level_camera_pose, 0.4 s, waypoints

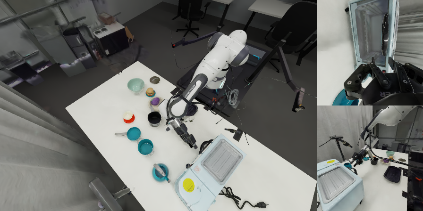R 215 801 190, 59 46 -67, 29 -89 -35, 44. Camera 990, -1 85 53, 100 1 0
R554700297559546433529411465044

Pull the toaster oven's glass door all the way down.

R567697305558550435533413462044
